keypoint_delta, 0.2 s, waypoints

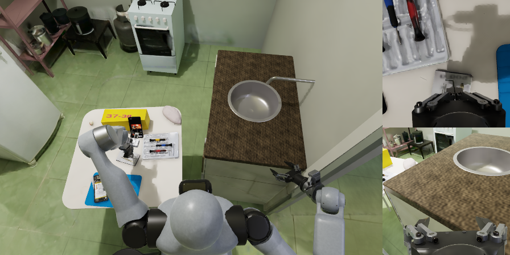R 426 1075 421, -37 58 73, 90 1 44, 90. L -393 1281 560, 0 100 0, -14 0 -99, 2. Camera 1317, -1 85 52, 100 2 0

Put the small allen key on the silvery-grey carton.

L500506501502500505500500496
